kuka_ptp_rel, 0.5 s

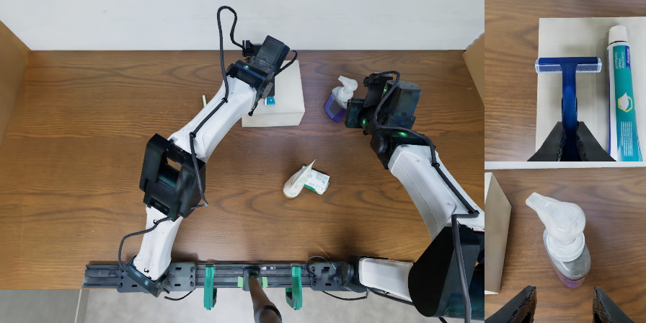R joints -4 88 55 -7 -2 -1, 435 -279 176, 76 -2 -64, -3 -100 0, 38. L joints -33 131 118 -45 -19 -28, 517 -3 154, 61 2 -79, 3 -100 0, 10. Camera 62 31 792, 32 0 -95, 0 -100 0

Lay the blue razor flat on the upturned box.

R: PTP_REL {A1 0.36, A2 9.94, A3 3.78, A4 6.01, A5 0.03, A6 -0.21}
R: GRIP(75.7)
L: PTP_REL {A1 0.38, A2 -1.34, A3 -7.15, A4 5.65, A5 -0.06, A6 -0.11}
L: GRIP(0.0)
